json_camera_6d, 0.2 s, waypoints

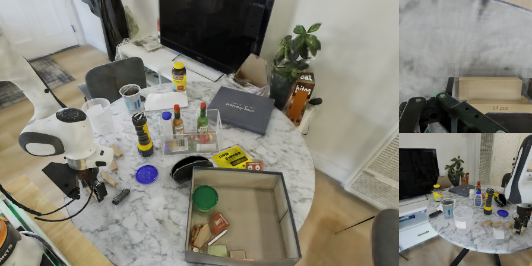R -384 219 803, -12 78 61, -79 -44 42, 88. Camera 743, 2 -71 -71
{"arm": {"position": [-0.384, 0.219, 0.803], "rotation": [-0.597, 0.435, -0.674, -0.793, -0.445, 0.416], "gripper": 0.088}}

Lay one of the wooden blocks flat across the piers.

{"arm": {"position": [-0.384, 0.218, 0.802], "rotation": [-0.594, 0.440, -0.673, -0.796, -0.441, 0.415], "gripper": 0.087}}
